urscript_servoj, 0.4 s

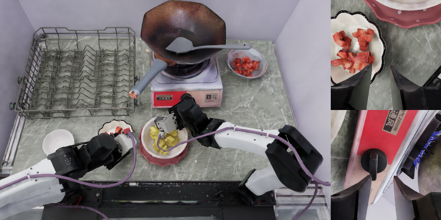R joints 48 84 38 7 23 -85, 323 -95 113, 78 27 -57, 46 38 80, 33. L joints -58 36 22 -32 -11 5, 137 150 79, 53 -48 -70, -79 -57 -20, 29. Camera -179 23 956, 48 -4 -87, -1 -100 4
servoj([0.8323, 1.4613, 0.6702, 0.1164, 0.4052, -1.4850]) # right
rq_move(160) # right
servoj([-1.0093, 0.6341, 0.3925, -0.5547, -0.1888, 0.0899]) # left
rq_move(172) # left

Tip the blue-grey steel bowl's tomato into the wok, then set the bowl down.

servoj([0.9127, 1.3433, 0.6716, -0.0652, 0.4762, -1.2637]) # right
rq_move(158) # right
rq_move(173) # left
